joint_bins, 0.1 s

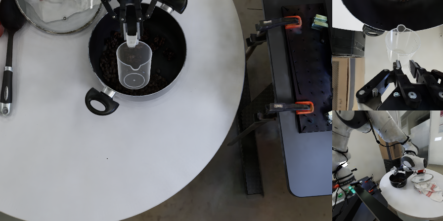R joints -45 49 11 -101 44 98 -151, 505 -106 217, 4 93 -37, -100 4 -1, 25. Camera 459 232 1080, -2 -18 -98, -100 9 0

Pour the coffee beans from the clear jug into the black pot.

128 128 128 128 128 128 128 0
